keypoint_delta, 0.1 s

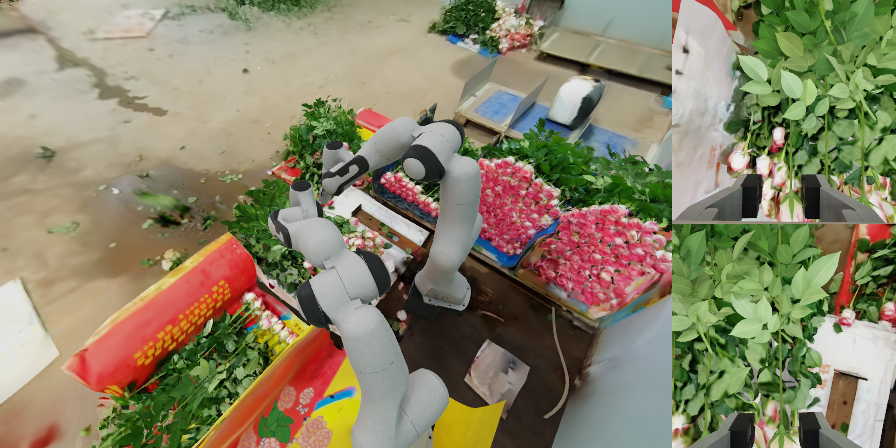R -21 1005 950, -4 100 3, 44 -1 90, 27. L -128 1007 726, -3 100 -1, 44 2 90, 27. Camera 1251, 0 79 61, 100 0 0

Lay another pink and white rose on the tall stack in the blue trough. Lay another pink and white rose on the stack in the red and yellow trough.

R460550520490498509486498501 L466549524486498516483499508
